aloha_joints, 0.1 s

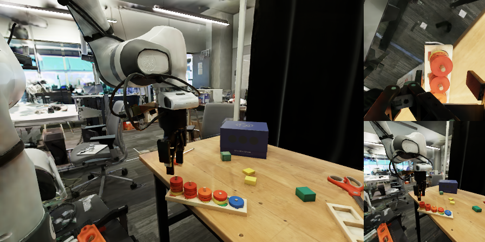R joints -10 -16 23 -167 13 153 61, 343 56 95, 1 1 -100, 87 49 1, 59. Camera 62 -307 319, 63 74 -21, 76 -65 -2
[-0.182, -0.274, 0.403, -2.908, 0.228, 2.674, 1.063, 0.73]

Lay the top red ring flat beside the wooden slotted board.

[-0.206, -0.196, 0.420, -2.903, 0.197, 2.741, 1.073, 0.74]
